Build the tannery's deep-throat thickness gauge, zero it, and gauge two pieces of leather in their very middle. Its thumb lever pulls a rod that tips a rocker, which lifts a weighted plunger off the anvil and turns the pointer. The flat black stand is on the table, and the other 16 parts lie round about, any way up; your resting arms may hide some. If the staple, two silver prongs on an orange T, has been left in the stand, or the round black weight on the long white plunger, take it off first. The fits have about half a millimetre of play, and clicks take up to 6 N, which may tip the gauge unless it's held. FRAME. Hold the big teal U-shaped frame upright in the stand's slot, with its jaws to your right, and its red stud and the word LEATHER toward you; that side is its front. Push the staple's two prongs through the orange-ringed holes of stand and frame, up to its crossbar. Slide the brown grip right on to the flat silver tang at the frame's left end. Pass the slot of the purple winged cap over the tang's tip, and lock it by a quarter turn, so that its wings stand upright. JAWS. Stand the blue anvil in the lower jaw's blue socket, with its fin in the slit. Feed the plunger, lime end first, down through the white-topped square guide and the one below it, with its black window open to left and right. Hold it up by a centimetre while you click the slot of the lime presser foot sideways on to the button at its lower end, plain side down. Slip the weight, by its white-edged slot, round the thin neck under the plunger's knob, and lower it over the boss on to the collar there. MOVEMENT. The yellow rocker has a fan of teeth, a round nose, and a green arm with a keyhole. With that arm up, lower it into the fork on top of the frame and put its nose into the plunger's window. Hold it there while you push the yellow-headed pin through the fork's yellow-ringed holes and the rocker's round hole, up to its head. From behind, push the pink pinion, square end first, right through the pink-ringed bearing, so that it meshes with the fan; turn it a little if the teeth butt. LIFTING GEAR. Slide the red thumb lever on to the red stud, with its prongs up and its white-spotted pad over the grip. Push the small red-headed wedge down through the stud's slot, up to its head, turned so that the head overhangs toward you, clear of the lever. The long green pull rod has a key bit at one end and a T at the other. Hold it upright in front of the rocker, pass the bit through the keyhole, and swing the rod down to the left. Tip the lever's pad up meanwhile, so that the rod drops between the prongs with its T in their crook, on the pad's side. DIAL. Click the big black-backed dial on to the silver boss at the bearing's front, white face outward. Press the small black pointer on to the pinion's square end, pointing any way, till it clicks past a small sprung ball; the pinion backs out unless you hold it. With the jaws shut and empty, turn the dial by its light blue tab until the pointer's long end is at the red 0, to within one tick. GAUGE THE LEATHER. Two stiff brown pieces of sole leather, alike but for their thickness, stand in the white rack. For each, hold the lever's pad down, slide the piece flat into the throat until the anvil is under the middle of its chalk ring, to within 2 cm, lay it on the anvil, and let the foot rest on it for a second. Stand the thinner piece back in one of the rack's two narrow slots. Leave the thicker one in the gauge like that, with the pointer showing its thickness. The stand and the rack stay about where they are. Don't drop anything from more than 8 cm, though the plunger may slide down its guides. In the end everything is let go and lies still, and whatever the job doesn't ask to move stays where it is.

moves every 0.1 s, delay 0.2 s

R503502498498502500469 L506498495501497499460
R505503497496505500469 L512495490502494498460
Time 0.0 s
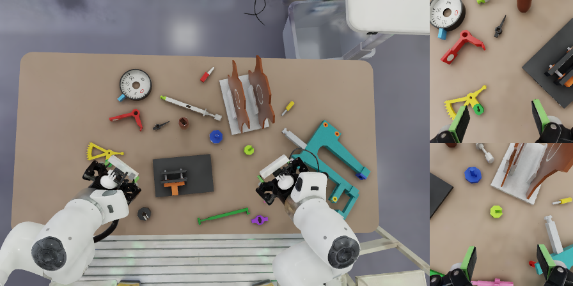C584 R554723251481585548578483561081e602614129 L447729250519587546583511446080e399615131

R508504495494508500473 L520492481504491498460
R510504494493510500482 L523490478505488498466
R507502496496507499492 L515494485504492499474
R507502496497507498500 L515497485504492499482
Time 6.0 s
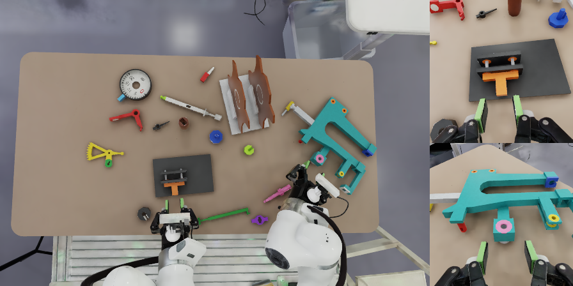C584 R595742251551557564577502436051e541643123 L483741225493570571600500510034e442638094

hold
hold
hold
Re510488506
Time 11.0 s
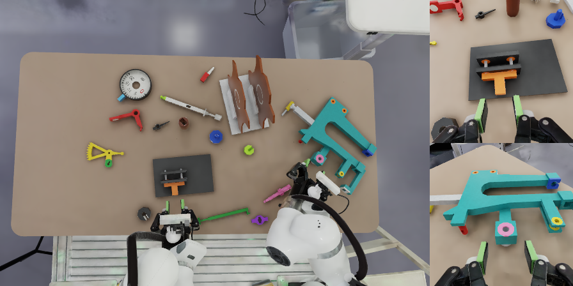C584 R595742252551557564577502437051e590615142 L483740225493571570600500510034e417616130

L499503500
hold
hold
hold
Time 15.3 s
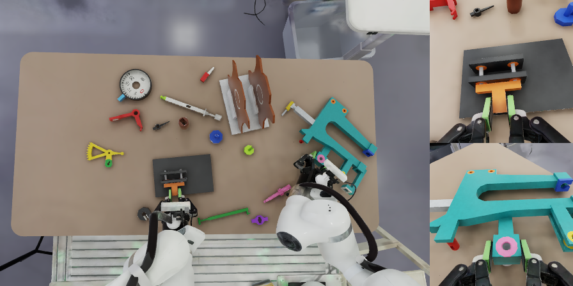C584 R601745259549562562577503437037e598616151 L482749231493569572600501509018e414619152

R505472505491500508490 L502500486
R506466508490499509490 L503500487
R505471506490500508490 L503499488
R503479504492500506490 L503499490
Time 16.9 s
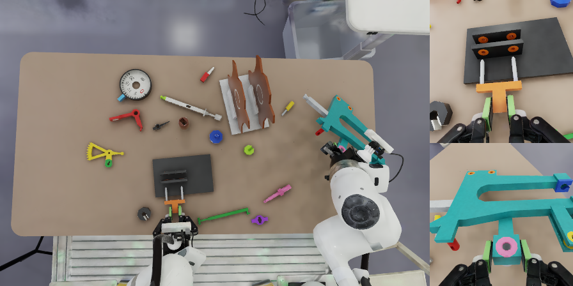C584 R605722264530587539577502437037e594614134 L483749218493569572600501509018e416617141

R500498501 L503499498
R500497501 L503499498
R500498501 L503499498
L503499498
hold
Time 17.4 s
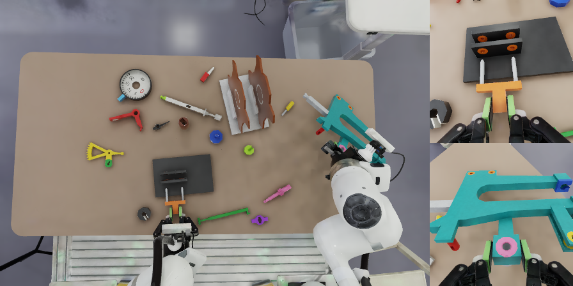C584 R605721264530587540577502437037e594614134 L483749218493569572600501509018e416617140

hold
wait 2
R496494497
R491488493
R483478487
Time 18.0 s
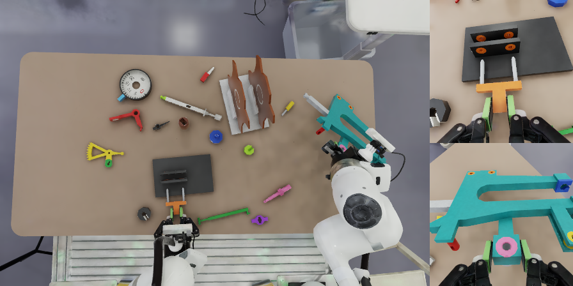C584 R605721264530587540577502437037e593614132 L484749217493569572600501509018e416617140

R479473483
R475467480
R473464479
R471461478
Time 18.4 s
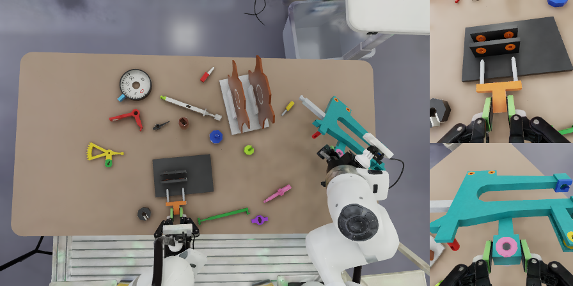C584 R596710258530586540577502437037e591615122 L484749217493569572600501509018e416617140

R471461477
R471462478
R471462478
R470462478494496502490
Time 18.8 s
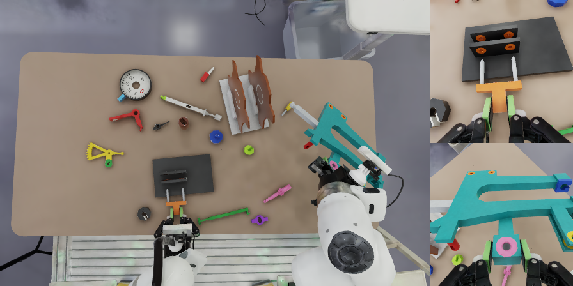C584 R584693249530586540577503437037e591618109 L484749217493569572600501509018e416617140

R470462478489492503490
R470461479486490504490
R470462480486490504490
R466466481486490504490
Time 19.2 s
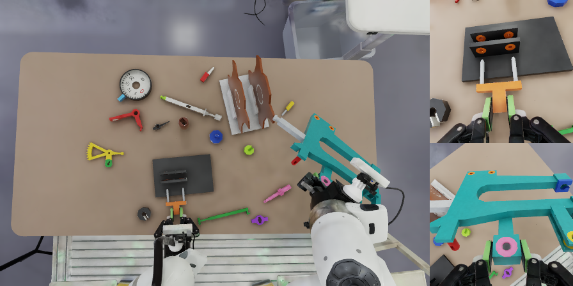C584 R572677240524592532583498444037e593619105 L484749217493569572600501509018e416617140

R464468483487490504490
R465476487489492503490
R468482490490493503490
R476490493493495502490
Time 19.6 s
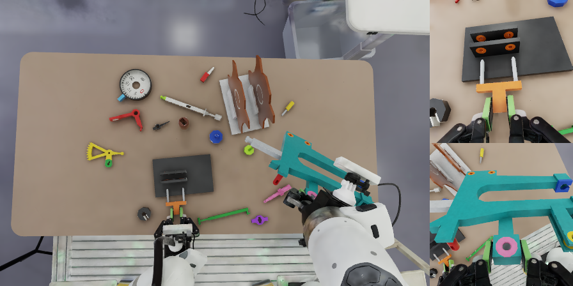C584 R557664232516597517590493457037e596616112 L484749217493569572600501509018e416617140

R474492495493495502490
R468494495492493502490
R473496497494495502490
R476500501494496502490
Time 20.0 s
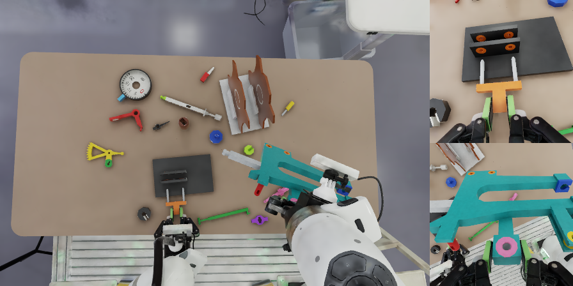C584 R546660229512599508594491467037e595615121 L484749217493569572600501509018e416617140

R472504500493494502490
R469504500493494502490
R472507504493495502490
R473510504492494502490
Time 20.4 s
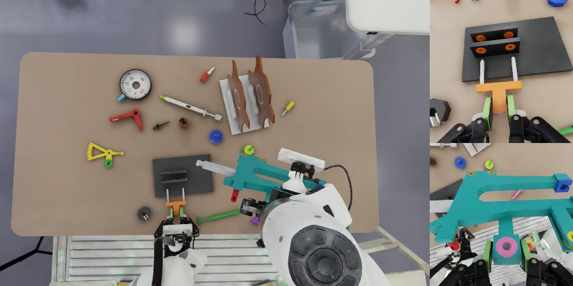C584 R534661229509600500596491474037e594614132 L484749217493569572600501509018e416617140

R469512504492494502490
R471514507492495502490
R474514507492494502490
R470517507491493503490
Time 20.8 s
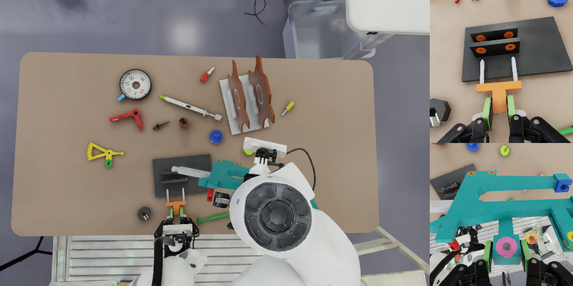C584 R524667231507599489598491483037e591616147 L484749217493569572600501509018e416617140

R470519509491493503490
R471517509492493502490
R471516508492493502490
R482508503495496501490
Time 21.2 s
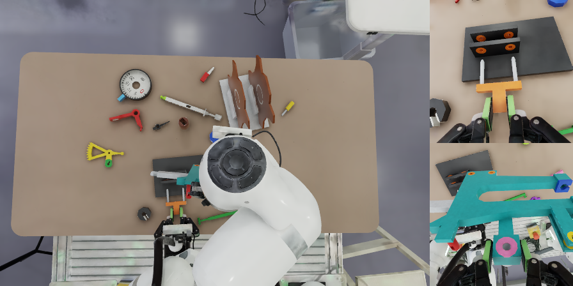C584 R512675234505597477600494494037e587622162 L484749217493569572600501509018e416617140

R483508505494496502490
R479509504494494502490
R472516506492494502490
R482513506495496501490
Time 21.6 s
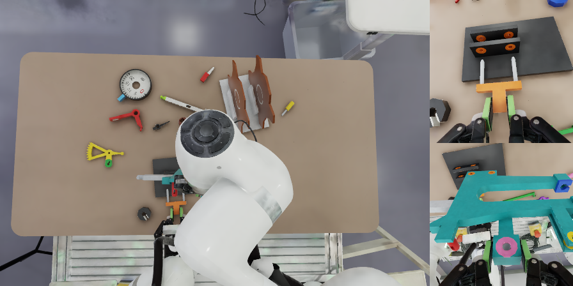C584 R503679236505595469600496502037e582629174 L484749217493569572600501509018e416617140

R490505504496498502490
R493502500497497502490
R490510500496497501490
R490511502497498501490
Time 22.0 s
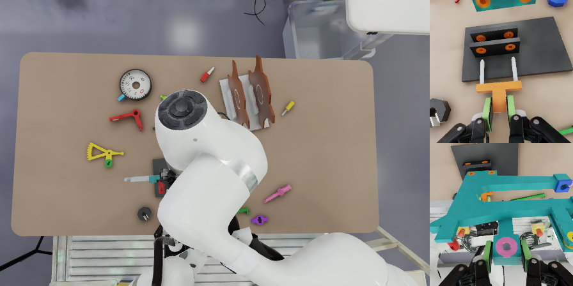C584 R498684238505593464600497506037e577637182 L484749217493569572600501509018e416617140

R493504502
R497499499
R499502499
R499506499
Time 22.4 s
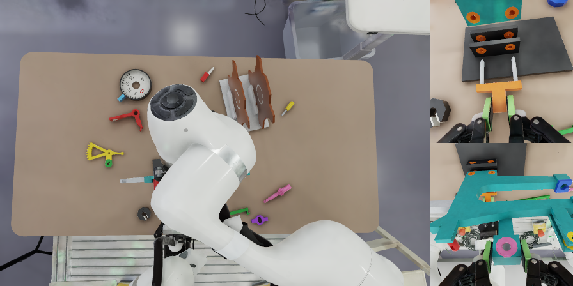C584 R494688239505592461600498508037e574641185 L484749217493569572600501509018e416617140

R499507499
R499507499
R499503499
hold
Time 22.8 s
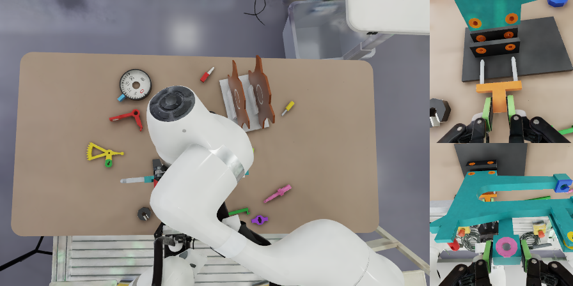C584 R494691239505592461600498508037e574641185 L484749217493569572600501509018e416617140

R499499498
R499499498
hold
hold
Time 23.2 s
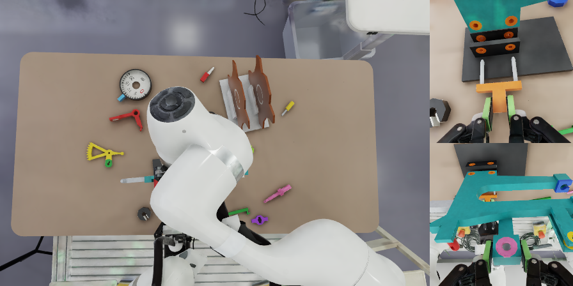C584 R494691239505592461600498509037e574641185 L484749217493569572600501509018e416617140

hold
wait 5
R500505500499499500490
R500510500
R500510500
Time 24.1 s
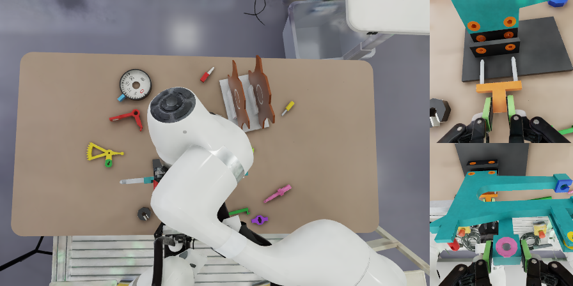C584 R494692238505592460600499509037e575641185 L484749217493569572600501509018e416617140

R499506500501499501490
R500502500
R501502500
R501503500
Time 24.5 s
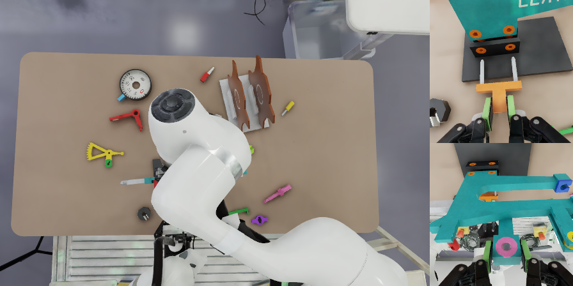C584 R494695239505592460599499510037e575641185 L484749217493569572600501509018e416617140

R500504500
R499505500
R499507500
R500507500
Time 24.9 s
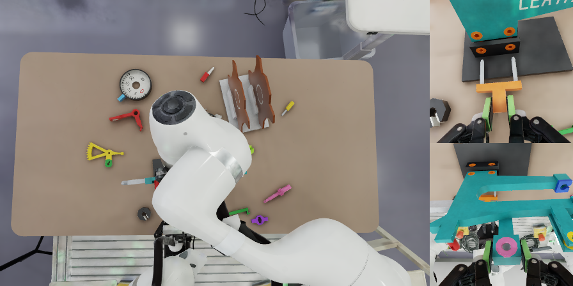C584 R494696238505592461599499511037e576640185 L484749217493569572600501509018e416617140

R501505500
hold
hold
hold
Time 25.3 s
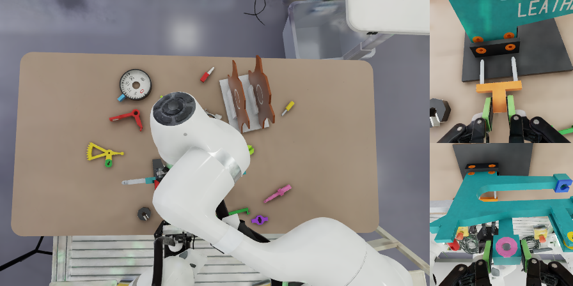C584 R494698239505592461599500510037e577640185 L484749217493569572600501509018e416617140

hold
R500502500
R500505500
R500507500
R500509500499501499490
R500508500
R499507500
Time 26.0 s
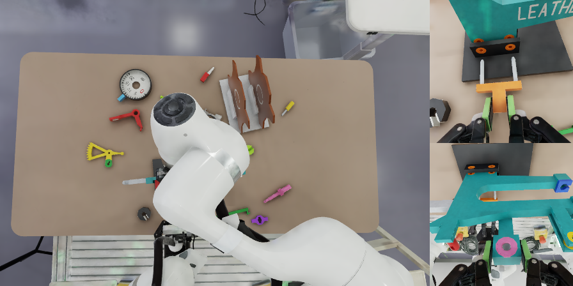C584 R494700238505592460599499510037e577640185 L484749217493569572600501509018e416617140

R499504500
R499502501
hold
hold
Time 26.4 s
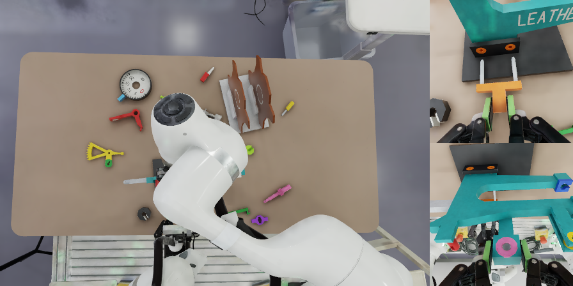C584 R494702238505591460600499510037e577640185 L484749217493569572600501509018e416617140

R500501501 L499500506499499500490
L498500511
L499501511498499500490
L500502507498499500490
L501500504
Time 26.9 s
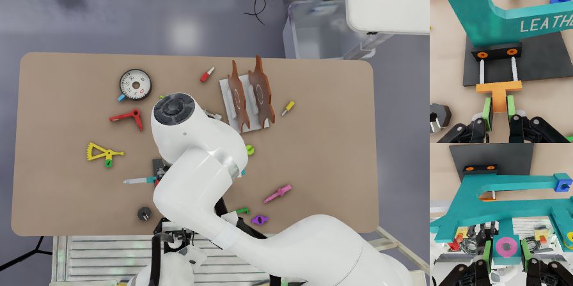C584 R494702238505591460600499510037e577640185 L483749221492570571599501510018e416617142

L500500502
L499501503
L499501505
L500501507
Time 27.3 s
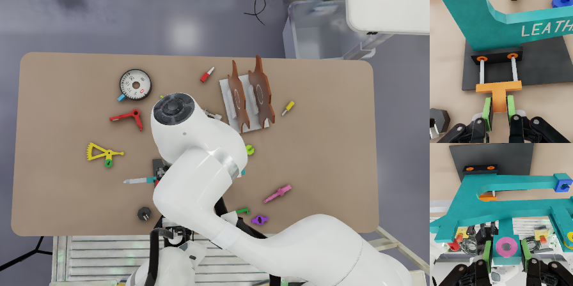C584 R494702238505591460600499510037e577640185 L483749222492571570599501511018e416617144

L500501508
L500501508
L499500508
L500500505
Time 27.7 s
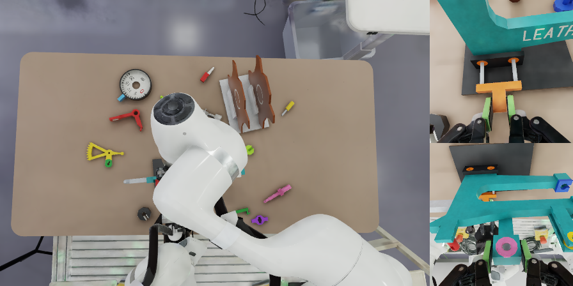C584 R494702239505591460600499510037e577640185 L483749224492571570599501511018e415617146

hold
hold
hold
R501501500 L500501503500500500514
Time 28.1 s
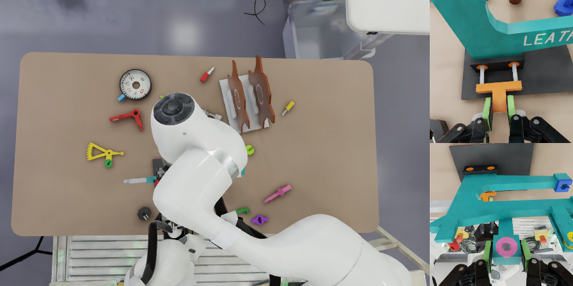C584 R494702239505591460600499510037e577640185 L483749226492571570599501511018e415618147

L499501505500500500507
L499500507500500500507
R500501500 L500500507
R499501500 L501501506
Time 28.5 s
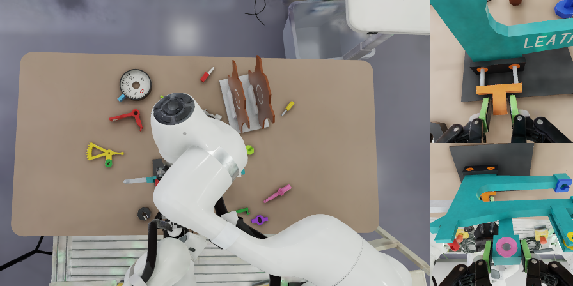C584 R494702239505591460600499510037e577640185 L482749227491571570599501511025e415618148

L500501506
L499500508
R500501499 L499499510
R501501499 L500501508
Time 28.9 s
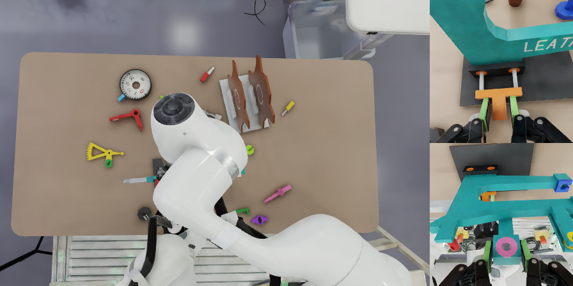C584 R494702239505592460600499509037e577640185 L482749230492571570599501511025e415618150

L499500508
L499499506
R500501499 L499499504
hold
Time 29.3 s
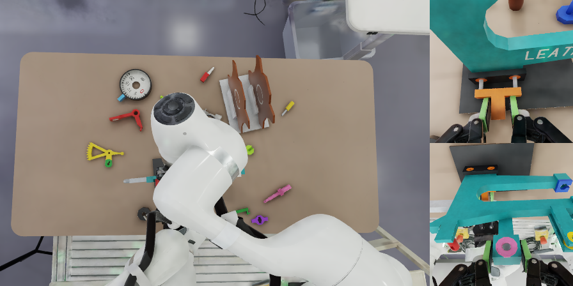C584 R494702239505592460600499509037e577640185 L482749232492571570599501511025e414619152

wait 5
R501500500 L499500501
hold
hold
R500500500 L499500503
R499500500 L499500504
R498500500 L499500505
R499501500 L499500503
L499499502
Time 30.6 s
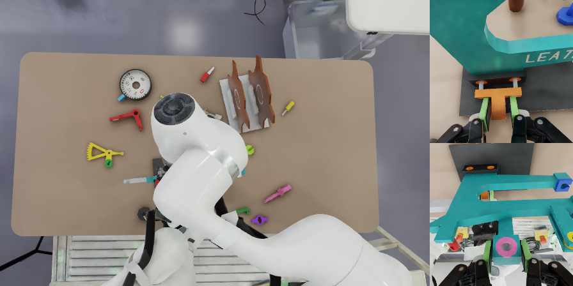C584 R494702238505591460600499510037e577640185 L482749233492571570599501510025e414619153

hold
R500500501
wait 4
L499499503
R501500501 L499499505
L499500506
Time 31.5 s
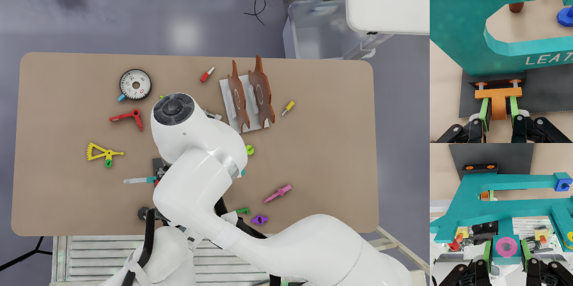C584 R494702238505591460600499510037e577640185 L482749233492571570599501510025e414619154

R500500500 L500500505
R499500499 L501501502
hold
hold
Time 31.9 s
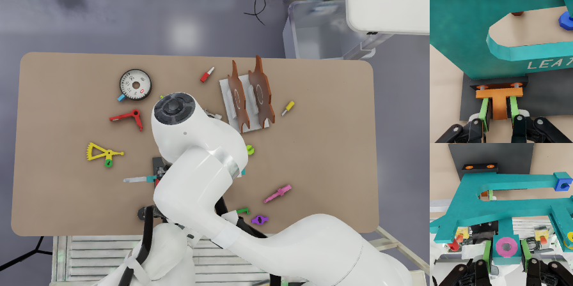C584 R494702239505592460600499509037e577640185 L482749235491571570599501511025e413619154

R500500499
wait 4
R501500500 L500500500
hold
R501499500 L500501501
R500499500 L500501502
R499500500 L500500503
L500501503
L500501503
R500501500 L500500504
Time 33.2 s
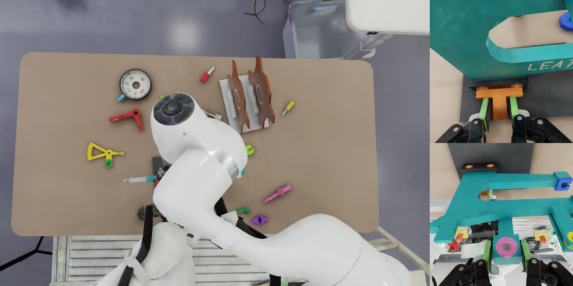C584 R494702239505591460600499510037e577640185 L482749236491571570599501511025e413619155

R500501500 L500500503
R501501500 L500500502
R500500500
hold
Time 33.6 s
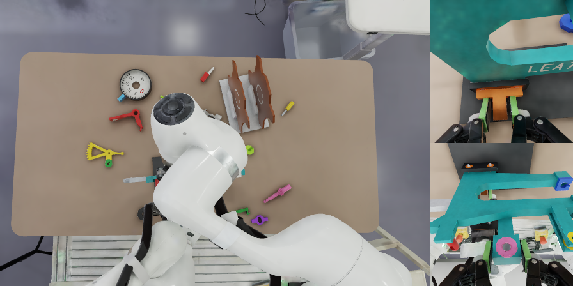C584 R494702239505591460600499510037e577640185 L482749236491571570599501511025e413619155

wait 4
R500500500500500500514
R500500500500500500511
R500500500500500500511
R499498501501500500505
R499496502 L502502498
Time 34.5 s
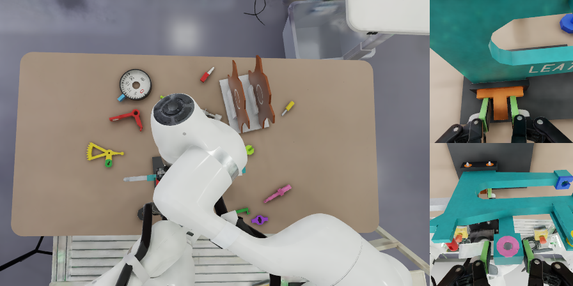C584 R494703238506591459599498510049e577640185 L481749237491571570599501511025e413619155

R500497501 L502501498
L501501498
hold
hold
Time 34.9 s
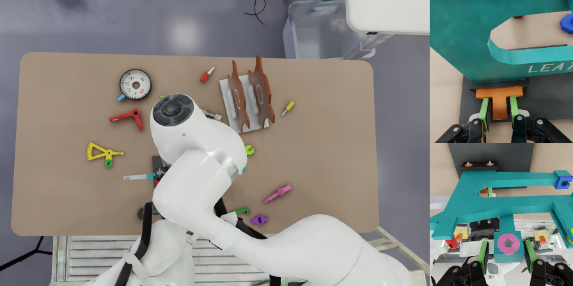C584 R494702239505592460599499510048e577640185 L481749237492571570599501511025e413620156

hold
hold
hold
hold
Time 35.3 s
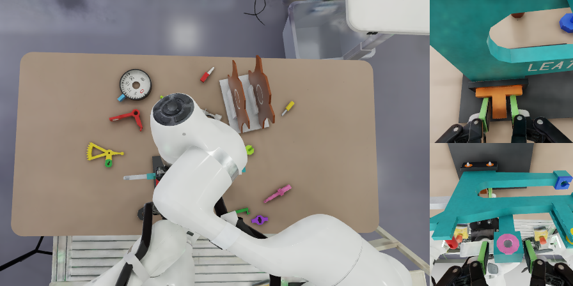C584 R494702239505592460599498510048e576641186 L482749237492571570599501511025e413619153

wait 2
R499493503 L501494494
R499485506 L501489488
R504476509 L498481485
R510474510502500500500 L494480486
R520476507504500501500 L491481491
R527479502505500501500 L490484494
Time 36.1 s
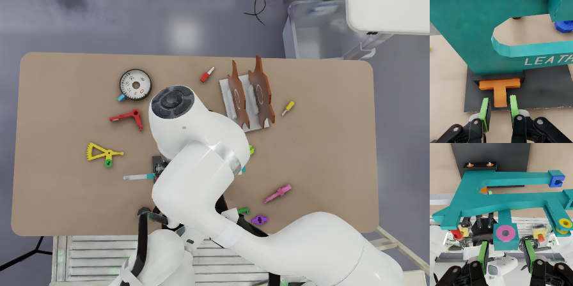C584 R496694242505592461600498510048e576641185 L481743231492570571599501511025e415617142

R524486499503500501500 L492490497
R523489498503500501500 L490488499499501500523
R525490499504500501500 L487484501499501500523
R529486498505500501500 L484481502500500500520
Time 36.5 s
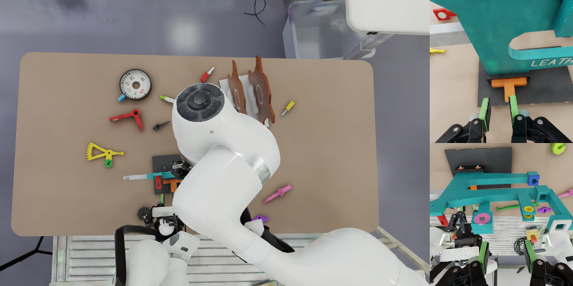C584 R505687243505594466600498509048e582634181 L478737230492571570599501511026e416616128

R528484497504500501500 L482480501500500500512
R525489498503500501500 L479478502
R526490499503500501500 L476474505
R525489499504500501500 L476475504
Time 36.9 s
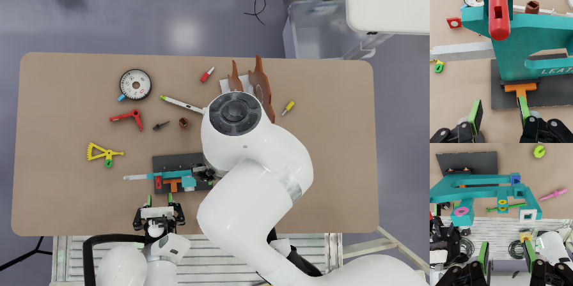C584 R517680244504596473600498509048e589625171 L470728231492570571599501511048e412617116

R521489497504499501500 L477476502
R516494498503499501500 L480479502
R515495499 L483481505499499500500
R513496499502500501500 L484483508498499499500
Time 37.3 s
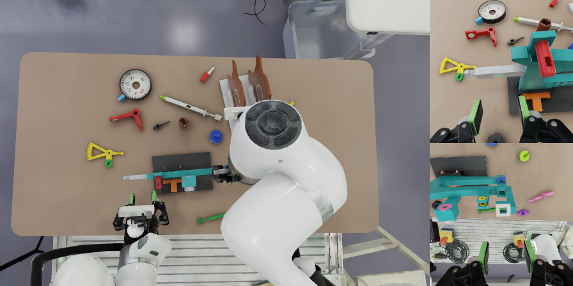C584 R527675243503598478600499510048e592621163 L461717233493570571599500510048e405619107

R508497499 L484480517496496496500
R502500498 L484479522494494494500
R498502499 L493488515495496497500
R500503500 L495489516495496496500
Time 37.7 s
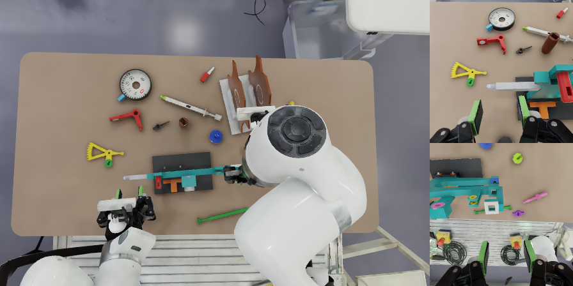C584 R530673243503598480599499510048e593619159 L453709239492574567598495517048e400619106

L493487520494494494500
L491485522494495496500
L495491519494496497500
L499494516494496496500
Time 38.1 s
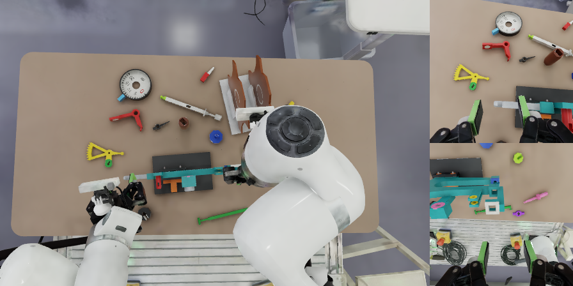C584 R530674243503598480600499510048e593619159 L451703246493578562597490524048e398617110

L498491524493495496500
L500494527493495497500
L509503524493495497500
L511506522493495497500
